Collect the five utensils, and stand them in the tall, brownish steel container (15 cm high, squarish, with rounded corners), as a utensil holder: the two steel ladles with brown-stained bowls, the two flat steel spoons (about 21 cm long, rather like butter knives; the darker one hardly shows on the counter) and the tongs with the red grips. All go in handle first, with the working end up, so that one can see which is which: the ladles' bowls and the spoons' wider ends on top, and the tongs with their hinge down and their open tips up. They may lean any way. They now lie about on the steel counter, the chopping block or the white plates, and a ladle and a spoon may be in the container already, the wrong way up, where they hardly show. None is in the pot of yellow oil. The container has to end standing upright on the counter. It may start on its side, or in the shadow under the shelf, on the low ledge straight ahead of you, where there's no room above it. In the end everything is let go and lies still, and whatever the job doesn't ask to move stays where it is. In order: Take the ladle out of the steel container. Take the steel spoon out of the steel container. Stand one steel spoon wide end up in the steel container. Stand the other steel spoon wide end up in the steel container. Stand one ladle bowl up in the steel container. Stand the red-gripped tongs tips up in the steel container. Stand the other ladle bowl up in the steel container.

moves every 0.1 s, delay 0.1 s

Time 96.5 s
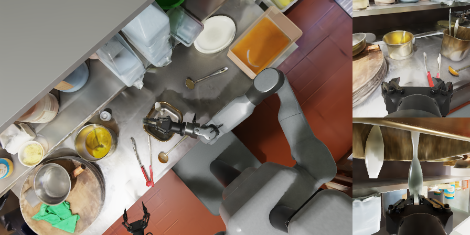C586 R459771262402501521479502402013e595725299 L446789163472559576594500535089e550767089

R500522503
R500516503
R499512501e507517495
R499511498e509520495
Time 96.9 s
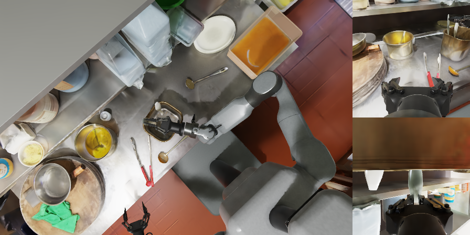C586 R458776263402501521479502402013e597732297 L446789163472559576594500535089e550767089

R501512502
R501511503
R500508502
R499507500e508515495
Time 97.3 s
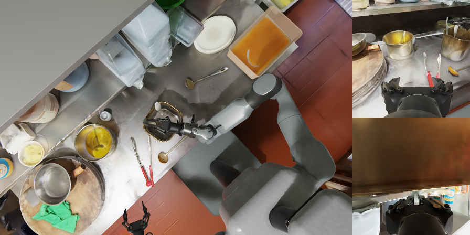C586 R459780264402501522478501402013e599737296 L446789163472559576594500535089e550767089

R499507498e509517494
R501509502
R501507502
R501503501
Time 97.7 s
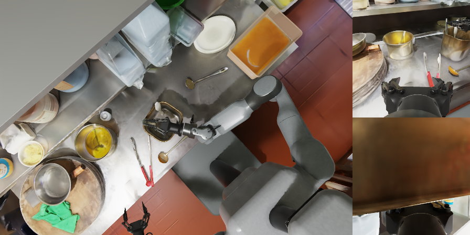C586 R458781263402501522478501402013e601741295 L446789163472559576594500535089e550767089

R501502500
R501502500
R501502500
R501502500
R501502500
R501502500
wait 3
R500501500500500500523
R500501500500500500523
R500501500500500500519
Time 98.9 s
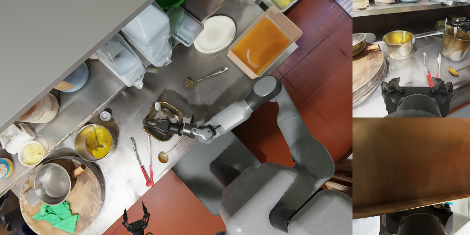C586 R458782263402501522478501402030e601741294 L446789163472559576594500535089e550767089

R500499500500500500505
hold
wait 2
R510490498
R521481495
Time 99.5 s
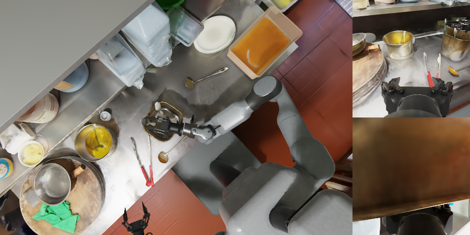C586 R459781263402502522478501402035e603739296 L446789163472559576594500535089e550767089

R535471495501498499500
R543467497502497497500
R540476509506494493500
R532488517508490489500
